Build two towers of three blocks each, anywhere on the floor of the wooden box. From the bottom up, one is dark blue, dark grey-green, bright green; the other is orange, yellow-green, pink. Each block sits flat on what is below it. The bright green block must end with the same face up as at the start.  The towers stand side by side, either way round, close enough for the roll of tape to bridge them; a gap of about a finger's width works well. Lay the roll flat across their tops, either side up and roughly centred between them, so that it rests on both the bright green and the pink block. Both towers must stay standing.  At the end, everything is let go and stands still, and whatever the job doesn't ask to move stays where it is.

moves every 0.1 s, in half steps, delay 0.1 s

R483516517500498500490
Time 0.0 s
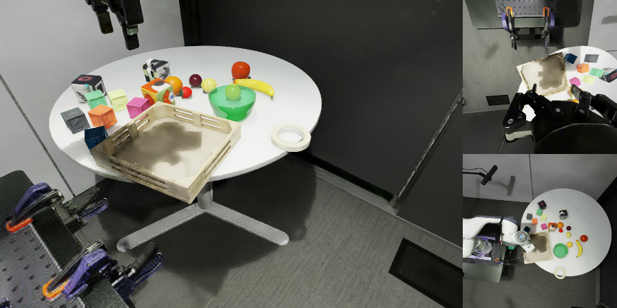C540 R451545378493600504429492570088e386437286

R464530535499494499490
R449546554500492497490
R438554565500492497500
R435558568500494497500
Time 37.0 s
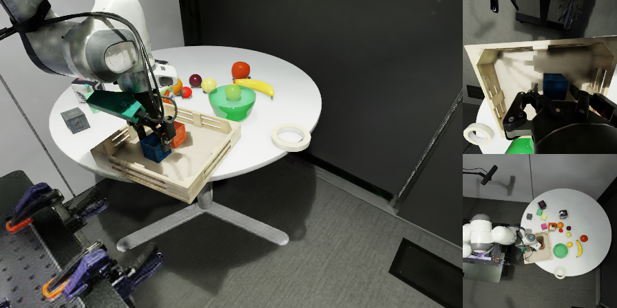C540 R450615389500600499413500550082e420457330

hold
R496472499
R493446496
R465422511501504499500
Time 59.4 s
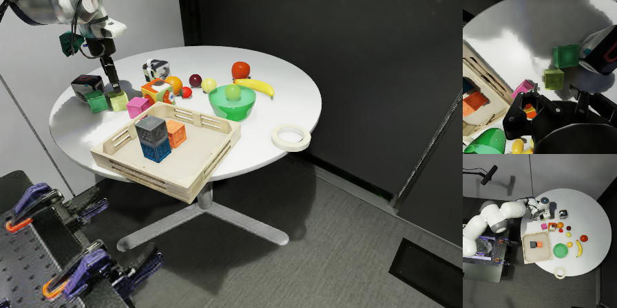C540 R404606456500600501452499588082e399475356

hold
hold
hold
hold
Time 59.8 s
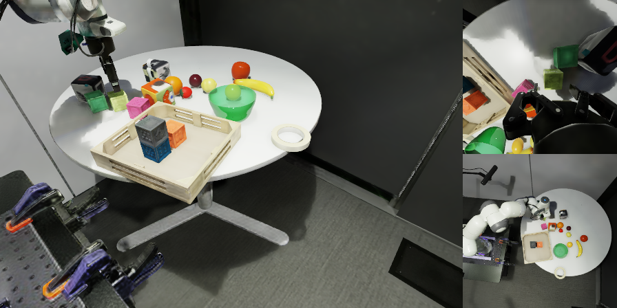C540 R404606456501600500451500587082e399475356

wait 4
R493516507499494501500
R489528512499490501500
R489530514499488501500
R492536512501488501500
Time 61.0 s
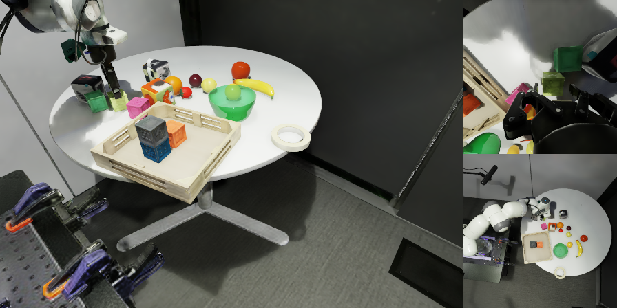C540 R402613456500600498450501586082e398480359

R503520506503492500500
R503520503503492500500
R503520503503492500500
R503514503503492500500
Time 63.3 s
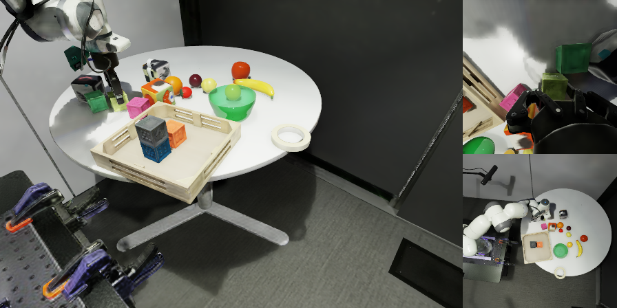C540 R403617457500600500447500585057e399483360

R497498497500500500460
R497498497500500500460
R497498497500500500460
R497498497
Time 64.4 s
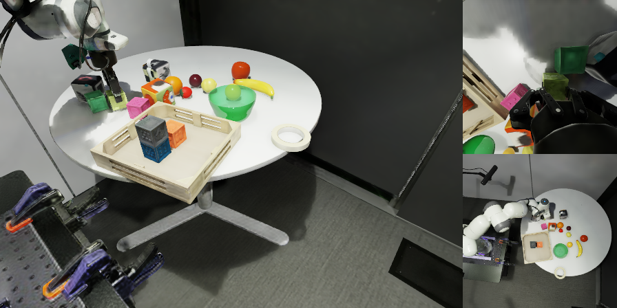C540 R402614457500600501446499584048e399480359

R544346457497480500490
R565350438497476500490
R576390423497478500490
R576430418496480502490
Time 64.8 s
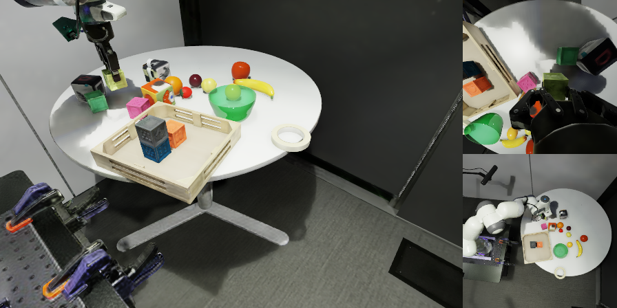C540 R408593453501600501439500579048e400468350

R569460419497482503490
R547480440497488503490
R545492447500488503490
R547496451502488504490
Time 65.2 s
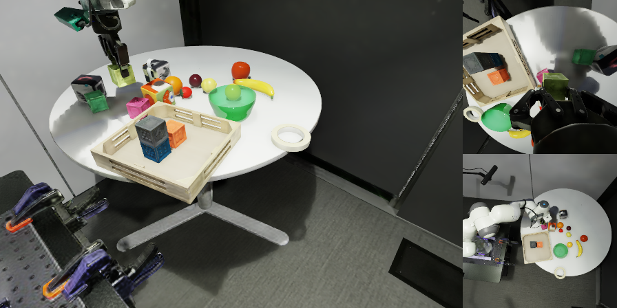C540 R420587441502600499432502573048e404459341

R557498446502486504490
R550494456503488503490
R553496456503488503490
R554498455503488503490
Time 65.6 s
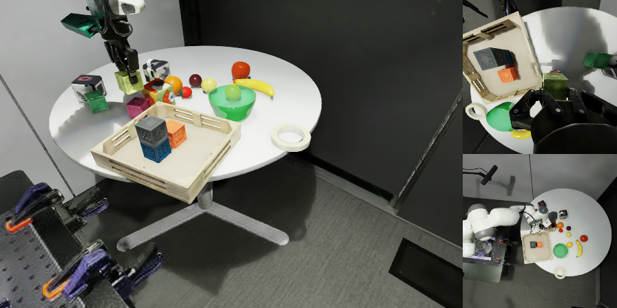C540 R428589433502600499427502568048e406456337

R560502449503486503490
R550500459503490503490
R554502458503490503490
R557502455503488503490
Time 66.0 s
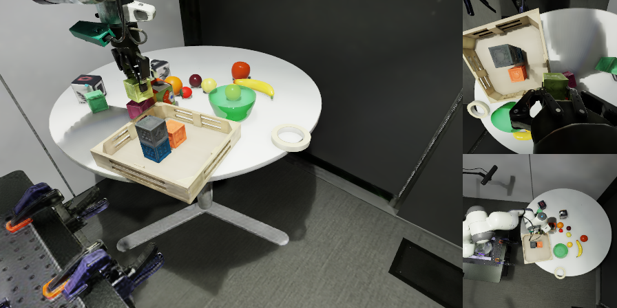C540 R436591425501600498423502563048e409455334

R565504449503486503490
R556500459503490503490
R560500458504490501490
R557500460504490501490
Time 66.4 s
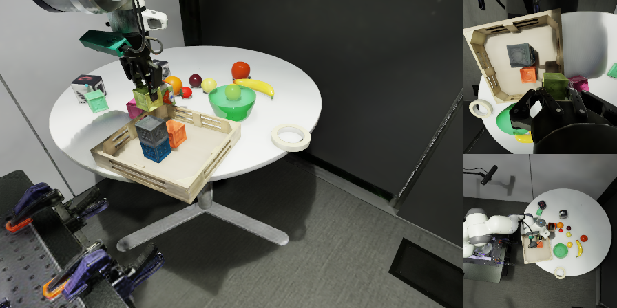C540 R444593416501600498418502558048e411454331

R557502460504490501490
R554500463503490503490
R541496478503494503490
R532498487
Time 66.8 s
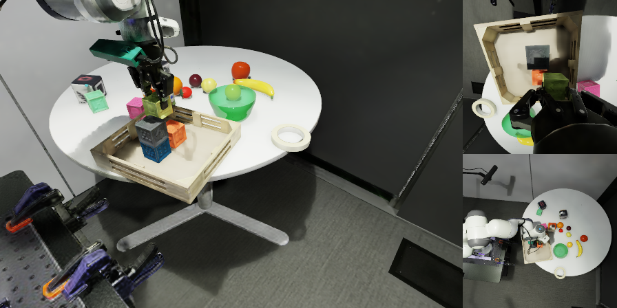C540 R452596409501600498415502553048e414453329

R525500494504498501490
R522504494
R523506497
R524506498504498501490
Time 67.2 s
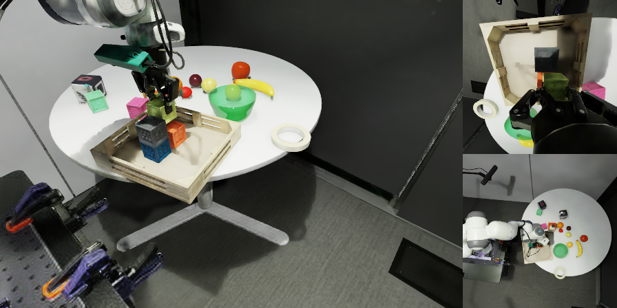C540 R455597406501600498414502551048e415453328

R525506499
R524506501
R526508502
R523508505
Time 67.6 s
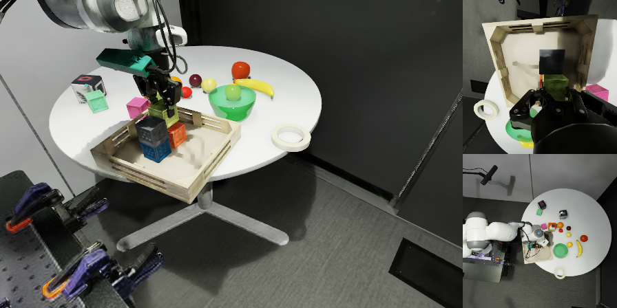C540 R456598404501600499413501550048e416453328

R520506508
R519504512
R517504514
R516502515
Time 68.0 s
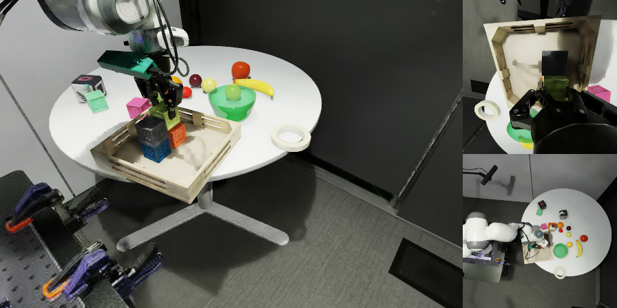C540 R457599403501600499413501550048e416453328

R516502515
R513504515
R510504515
R506504514
R502502513
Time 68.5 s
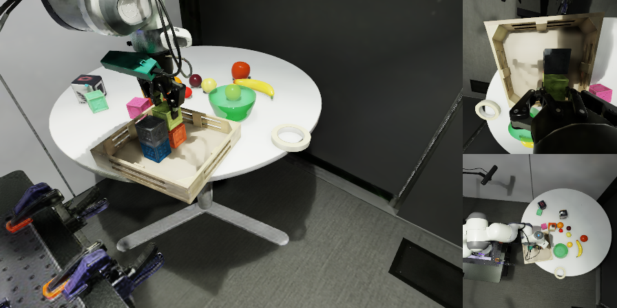C540 R459599403501600500414500550048e417454328

R500502508
R499500504
hold
R497498497
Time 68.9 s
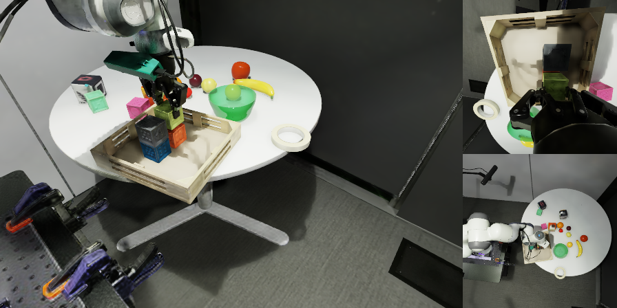C540 R459599405500600501414500550048e417455329

R498496496
R498496496
R498496496
R498496496
R498496496
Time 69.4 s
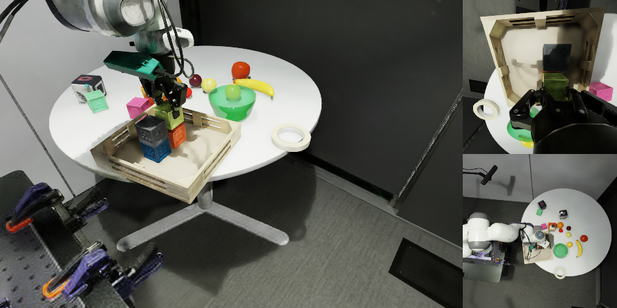C540 R459600405500600500414500550048e417455329

R499496499
R499496499
R500500500
R500504500
R500508500
R500512500
R500516500
R500520500
R499520501
R500518503
R502516504
R502512504
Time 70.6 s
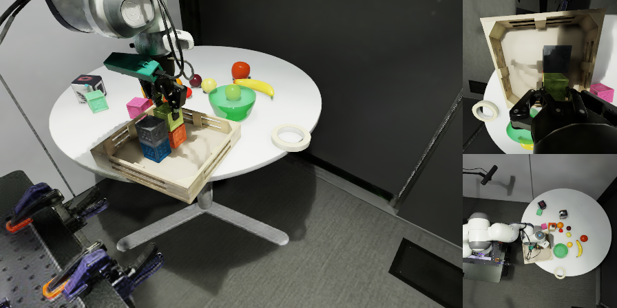C540 R459600404500600500414500550048e417455329

R503512506
R503512506
R503512506
R503510506
R503506503
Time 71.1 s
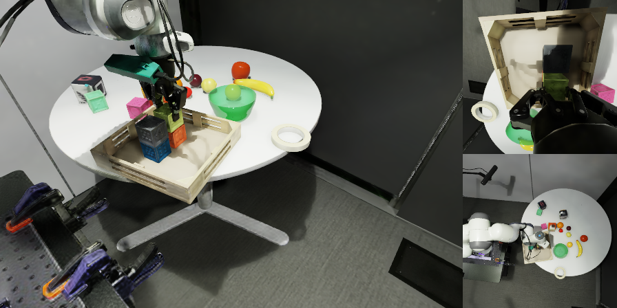C540 R459602404500600500414500550048e418455330

R503502503
hold
hold
hold
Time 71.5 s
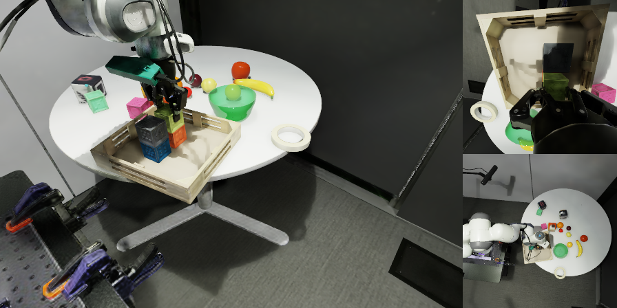C540 R459602405500600500414500550048e418456330

hold
hold
R499500499500498500533
R499500499500498500533
R499500499499498499533
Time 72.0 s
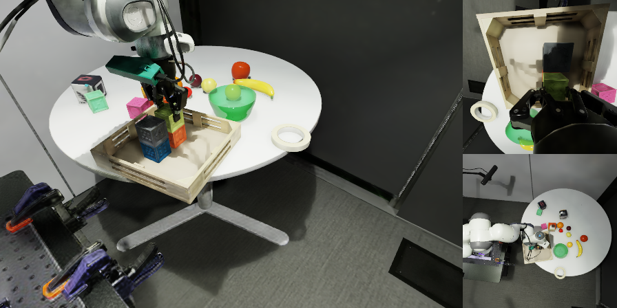C540 R459602405500600500414500550051e418456330

R499500499499498499527
R500500497500498500514
hold
R503500497
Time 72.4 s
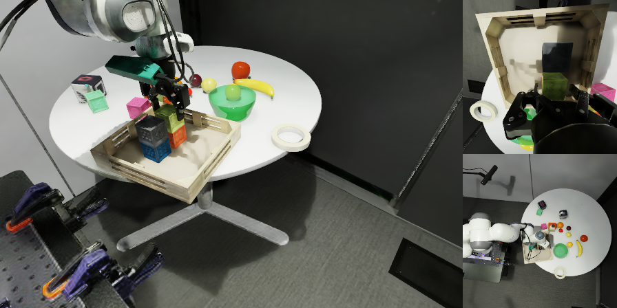C540 R459602405500600500414500550081e418456330

R503500497
R503500497
R503500497
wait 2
R498472496
R494444494
R473408511500486500500
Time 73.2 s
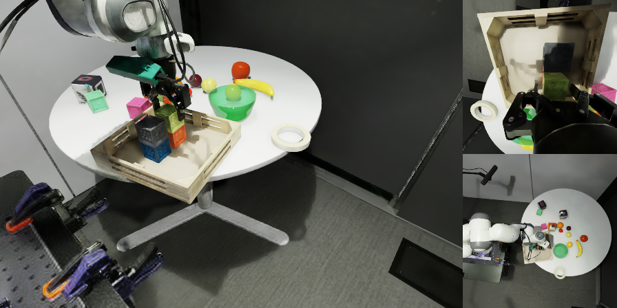C540 R459602405500600500413500550082e418455330

R450378524499472501500
R426392537499464501500
R415418543499464501500
R412450546499466501500
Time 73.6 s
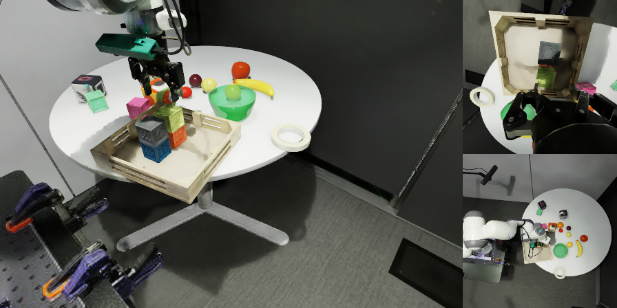C540 R454589410501600501407500538082e413451326

R434476531497476500500
R437494534497476500500
R434502537497472500500
R425508547496468502500
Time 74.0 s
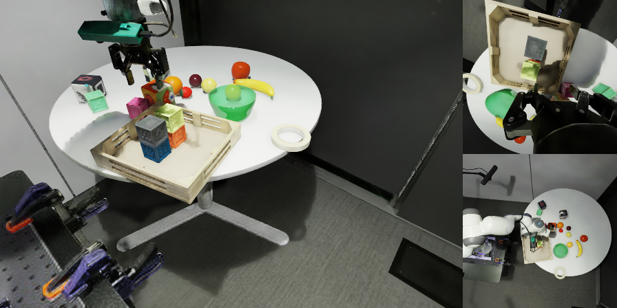C540 R444585415501600501403501524082e410450325

R439508541496476502500
R436516547496476502500
R435520548496474502500
R426524554497470503500
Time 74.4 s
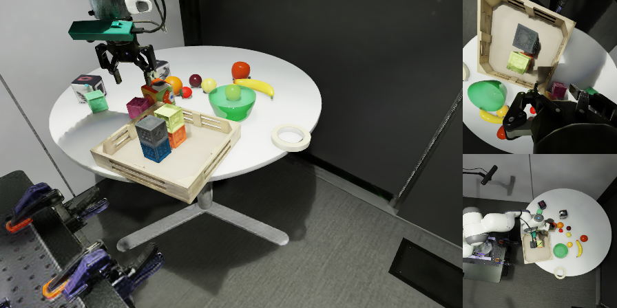C540 R434587421501600501400501510082e408451328

R440520545497476503500
R437520548499476501500
R436520550497474500500
R425522555497470500500
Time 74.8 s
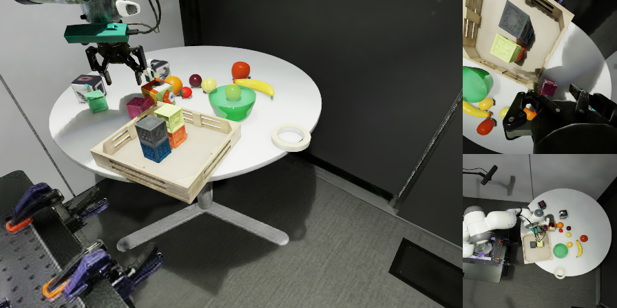C540 R425590427501600501400501496082e408454333

R437518545499476501500
R435520548497476503500
R433520550497472500500
R425522555497468500500
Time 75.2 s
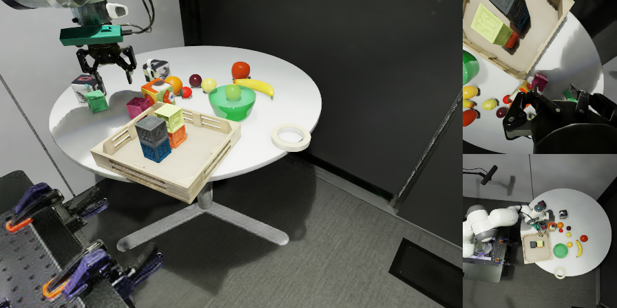C540 R415593433501600501402501483082e407457337

R439518544497476500500
R435520545496476502500
R433520550496474502500
R425522555496470502500
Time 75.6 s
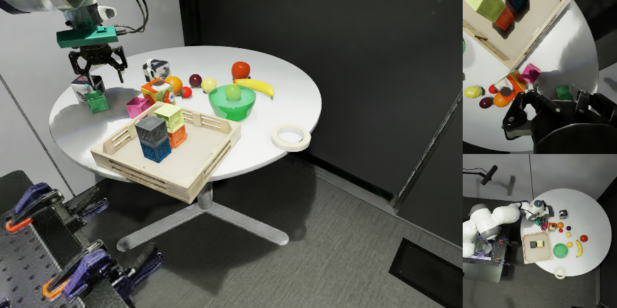C540 R406595439501600502405501469082e406461342

R437518545497476500500
R433522547497476500500
R435522545497476500500
R435522545496474502500
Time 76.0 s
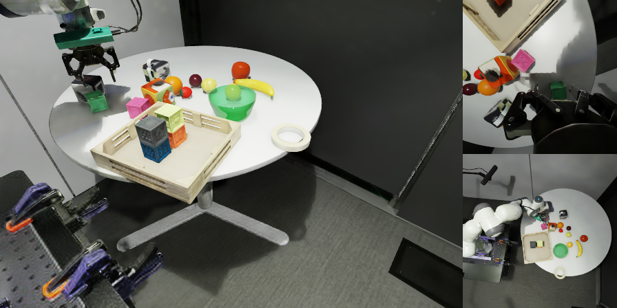C540 R397598446501600502410501457082e404465347

R439520544496478502500
R457514534497484500500
R465516528497488500500
R471516522497490500500
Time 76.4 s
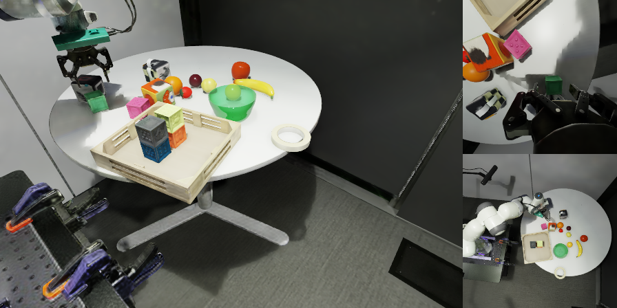C540 R390601451500600501415501447082e403470352

R472518518497492500500
R473516516497494500500
R472516515497494500500
R475514515497494500500
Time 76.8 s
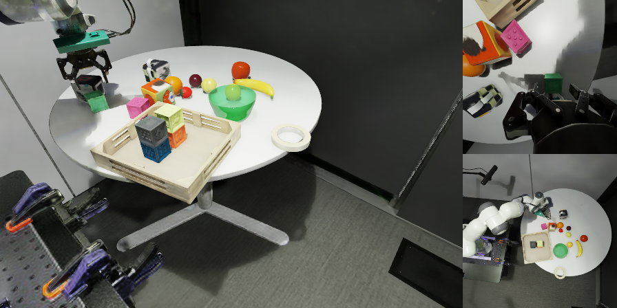C540 R388604453500600501417501444082e402473354

R475512515497494500500
R475512515497494500500
R478508512
R482506507
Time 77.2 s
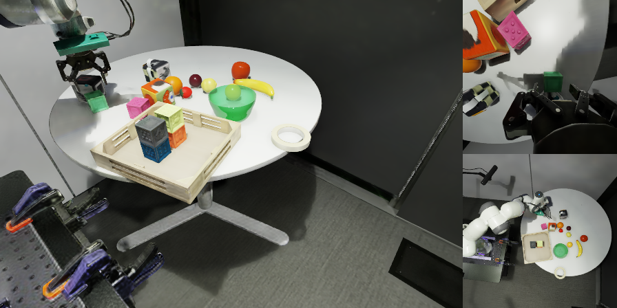C540 R386606454500600502418501442082e402475355

R486502506
R487500505
R487498505
R489500503
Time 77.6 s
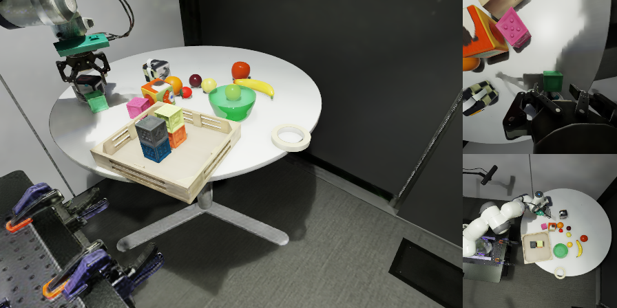C540 R385606455500600501419501442082e402475356

R489500503
R492502503
R494502503
hold
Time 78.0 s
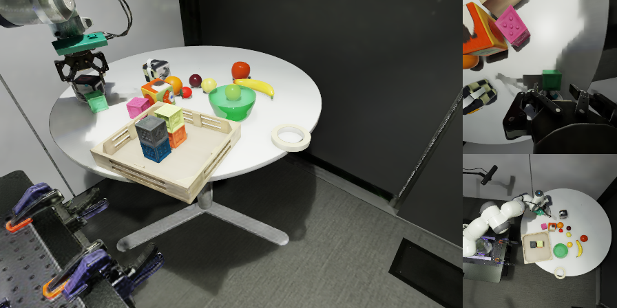C540 R384606455501600500419501441082e401476356

hold
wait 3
R503516500
R503530500500498500500
R504532501
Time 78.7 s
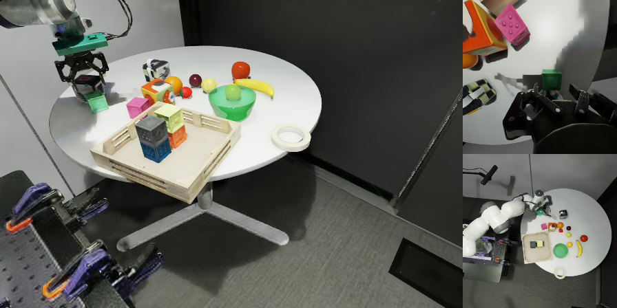C540 R384607455500600500419500441082e401477357

R504536504
R506534508
R506530508
R504526510
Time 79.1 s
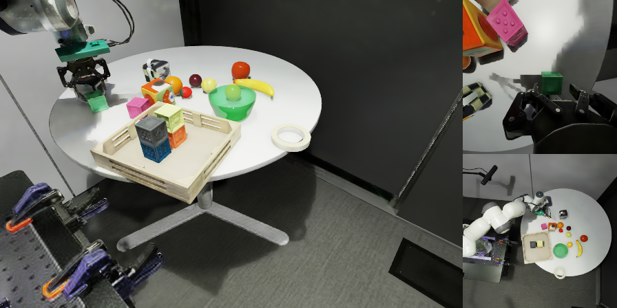C540 R384612454500600498419499441082e401479358

R504522507
R503522506
R504522504
R504520504
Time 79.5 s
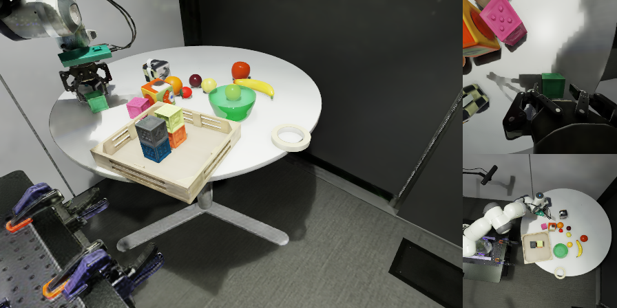C540 R384615454499600498419499441082e402481359

R503514506
R503510506
R504504507
R504502507
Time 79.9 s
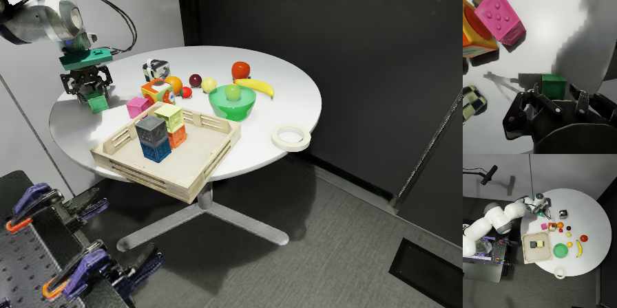C540 R384617454499600498419499441082e402482360

R504502507
R504502507
R502502504
hold
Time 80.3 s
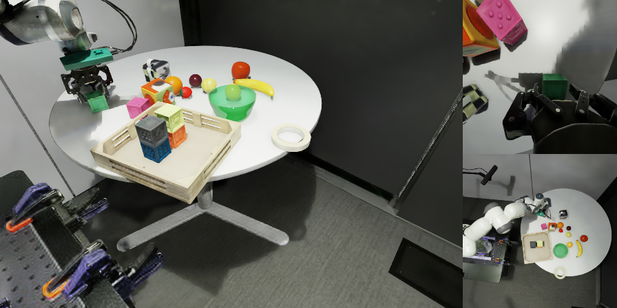C540 R384617455500600500420500440082e401482360

hold
hold
hold
hold
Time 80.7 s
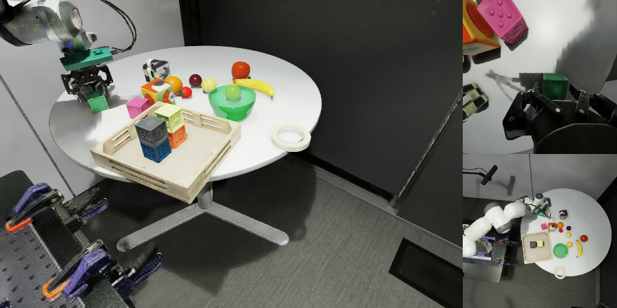C540 R384617455500600500420501440082e401482360

R500500497499502501460
R500500497499502501460
R500500497499502501460
R500500497499502501460
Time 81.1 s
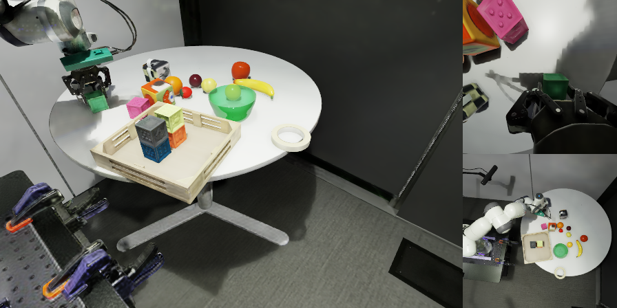C540 R384617455501600500420501440057e401482360

R500500497499502501460
R500502497499502501460
R500502497499502501460
hold
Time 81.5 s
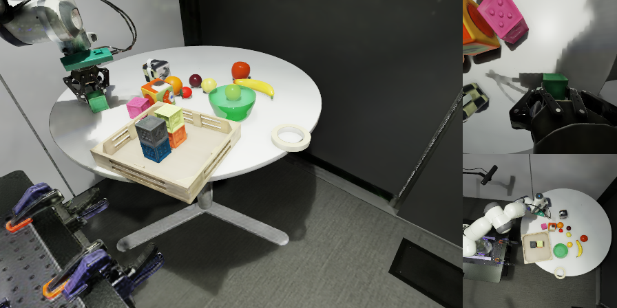C540 R384617455501600500420501440048e401482360

hold
hold
hold
R504474490
R509446481
